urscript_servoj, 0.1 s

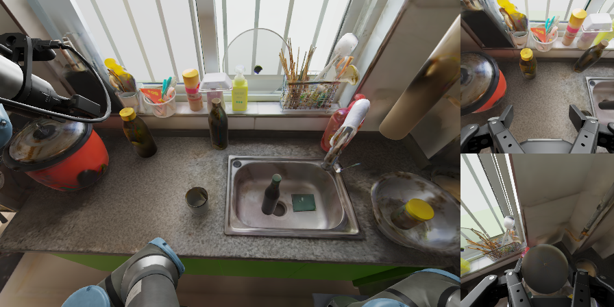R joints -67 -65 -82 -88 59 37, 441 -422 637, 67 -31 -68, -41 -91 0, 66. L joints -45 -55 -110 -84 71 40, 381 375 414, 49 -1 -87, 1 -100 2, 88. Camera 21 -3 747, 61 4 -79, 4 -100 -2
servoj([-1.1683, -1.1339, -1.4296, -1.5327, 1.0221, 0.6412]) # right
rq_move(64) # right
servoj([-0.7901, -0.9525, -1.9247, -1.4738, 1.2399, 0.6994]) # left
rq_move(0) # left

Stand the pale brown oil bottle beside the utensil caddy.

servoj([-1.0590, -1.1178, -1.2907, -1.6567, 1.0592, 0.5847]) # right
rq_move(180) # right
